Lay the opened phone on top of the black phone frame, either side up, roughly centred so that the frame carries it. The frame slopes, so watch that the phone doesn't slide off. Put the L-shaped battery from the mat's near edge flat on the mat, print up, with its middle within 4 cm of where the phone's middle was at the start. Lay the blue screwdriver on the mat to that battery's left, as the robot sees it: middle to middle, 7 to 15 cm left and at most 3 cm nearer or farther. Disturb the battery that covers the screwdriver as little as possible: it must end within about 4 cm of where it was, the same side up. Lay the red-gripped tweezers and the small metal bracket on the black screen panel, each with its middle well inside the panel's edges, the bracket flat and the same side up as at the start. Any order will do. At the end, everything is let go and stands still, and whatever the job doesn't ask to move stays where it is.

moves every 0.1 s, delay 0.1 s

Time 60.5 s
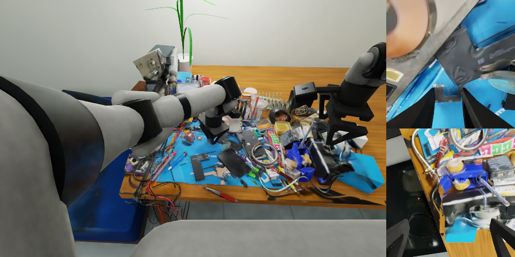C546 R583591327500600500526500597089e614510251 L518642361501600500552499415029e474560303

L490496498
L492489500e493488502
L495481501e496483503
L497475504
L497471507
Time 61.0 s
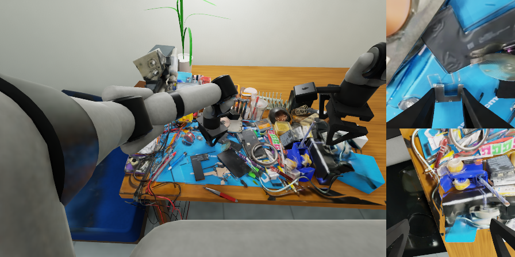C546 R583591327500600500526500597089e614510251 L516640358502600498551497414029e471558303

L499480505
L500489504
L499494502
L499495502
L499495502
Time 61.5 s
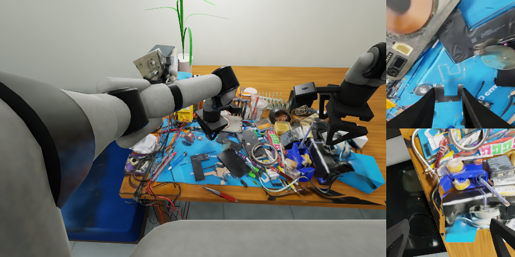C546 R583591327500600500526500597089e614510251 L516635360501600500551499414029e470555303

L500495502
L500497501
L500497501
L500497501
L500498501
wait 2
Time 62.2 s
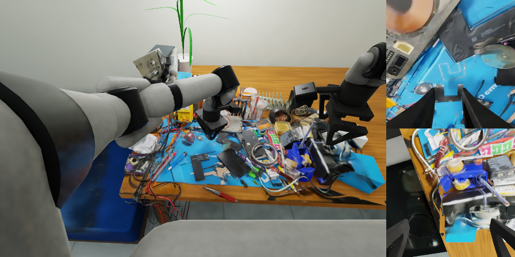C546 R583591327500600500526500597089e614510251 L515634360501600500551499414029e470554303

hold
L509499491500506500490
L518498483500512500490
L526497476500517500490
L527497475500518500490
L518497486500512500490e504488501
L517497486500512500490e506486501
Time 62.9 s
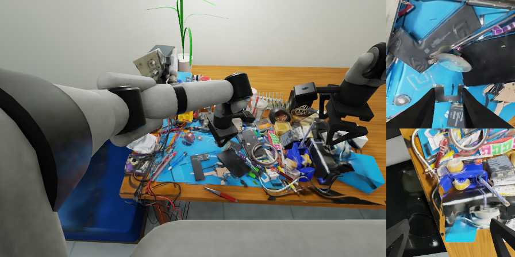C546 R583591327500600500526500597089e614510251 L524634350501600499532498405029e470552303

L519496485501514500490
L517497487501511500490
L519498487500511499490
L516501487500512500490
L516502487501512500490
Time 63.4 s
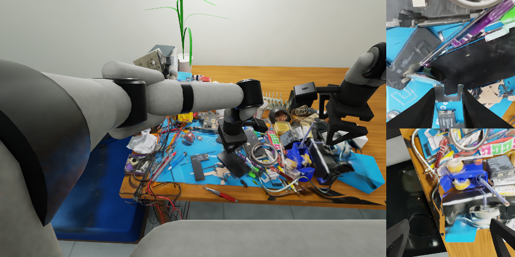C546 R583591327500600500526500597089e614510251 L530634344500600498515498401029e472548303

L512499494501507499490
L506503498501503500490
L502507499
L503509499
L501510500
